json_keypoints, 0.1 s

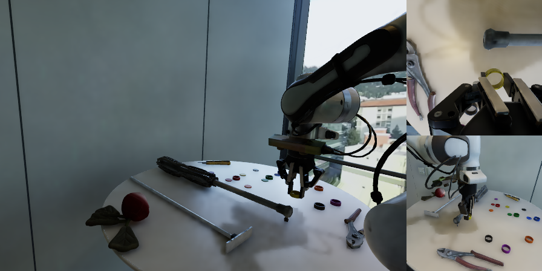R 307 -175 75, 1 0 -100, 100 5 1, 33. Camera 18 470 347, 74 -66 -16, -66 -75 4
{"arm": {"points": [305.1, -175.3, 195.3, 280.3, -176.9, 75.0, 332.7, -174.1, 75.7]}}

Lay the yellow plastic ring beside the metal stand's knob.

{"arm": {"points": [302.8, -169.0, 200.2, 292.4, -168.8, 80.2, 312.7, -167.7, 80.2]}}
